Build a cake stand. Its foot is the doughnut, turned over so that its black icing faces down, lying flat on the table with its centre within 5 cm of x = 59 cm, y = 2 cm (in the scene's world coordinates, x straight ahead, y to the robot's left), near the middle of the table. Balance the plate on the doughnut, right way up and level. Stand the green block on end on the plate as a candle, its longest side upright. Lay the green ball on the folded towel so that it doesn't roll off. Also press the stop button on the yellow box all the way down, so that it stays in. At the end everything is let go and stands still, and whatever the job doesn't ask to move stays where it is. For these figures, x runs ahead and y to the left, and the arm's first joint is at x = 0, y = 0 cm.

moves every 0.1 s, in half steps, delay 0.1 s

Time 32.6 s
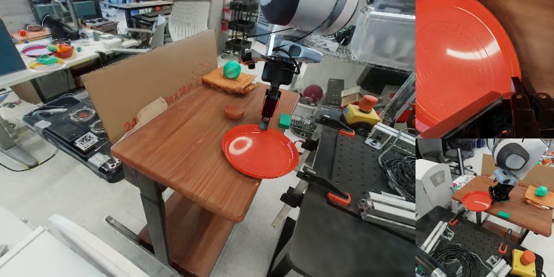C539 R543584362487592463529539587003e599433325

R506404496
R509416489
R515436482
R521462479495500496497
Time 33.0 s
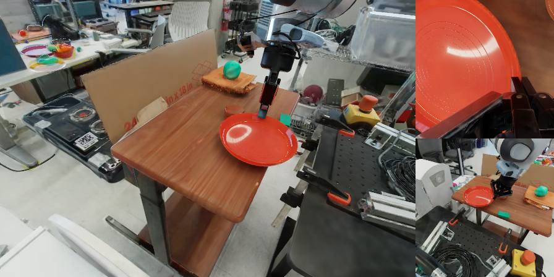C539 R540575364486592464528538588003e603430324

R526478477496500494497
R527484479497500492497
R524484480497500492497
R518482484
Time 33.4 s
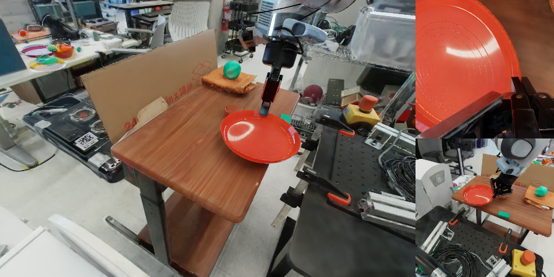C539 R542573363487592464528539588003e604428324

R511484490
R507488494
R503494499
hold
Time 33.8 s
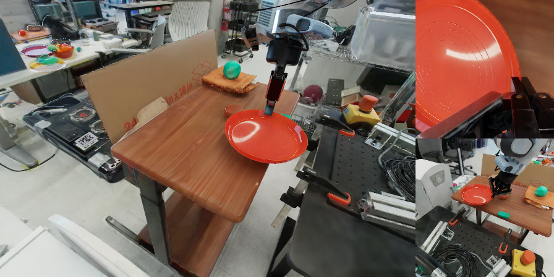C539 R543571361488592463529539587003e606427322

R499504502
R497504501
R497504503
R497504503
R497504503
R497504503
R497504503
R497504503
R495504515500502500497
R493502530500506500497
R489500563502512501497
R485498592502518501497
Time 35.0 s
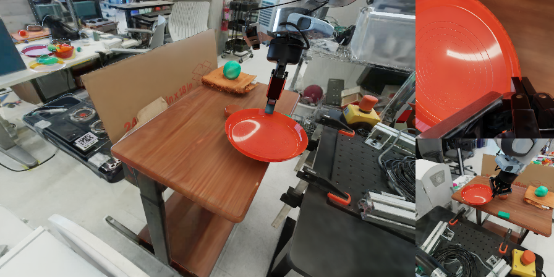C539 R543571362488592463530539587003e606427323

R480496627499524502497
R476496649499530502497
R473502650497530501497
R470510642497528503497
